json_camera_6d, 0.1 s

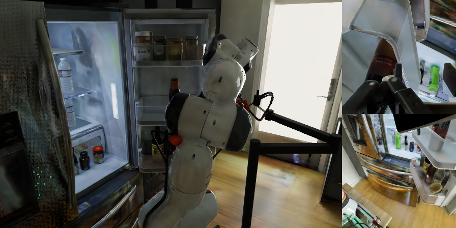R 127 -56 1135, -55 63 55, -20 54 -82, 53. Camera 789, 0 -94 -34
{"arm": {"position": [0.127, -0.056, 1.135], "rotation": [0.811, 0.559, 0.170, -0.201, 0.539, -0.818], "gripper": 0.053}}

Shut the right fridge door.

{"arm": {"position": [0.118, -0.058, 1.149], "rotation": [0.796, 0.566, 0.216, -0.162, 0.542, -0.824], "gripper": 0.053}}
